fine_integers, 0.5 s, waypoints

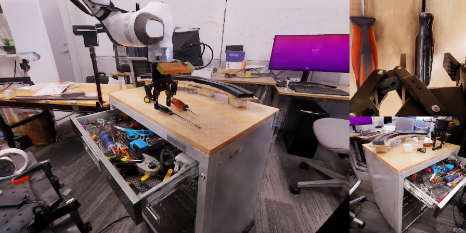R 609 -5 25, 0 0 -100, -99 15 0, 52. Camera 177 -492 263, 66 64 -40, 69 -72 0
60854,-516,2453,20516,-23764,43,5207

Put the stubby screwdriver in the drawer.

61980,3648,5697,16951,-26462,-8,5161
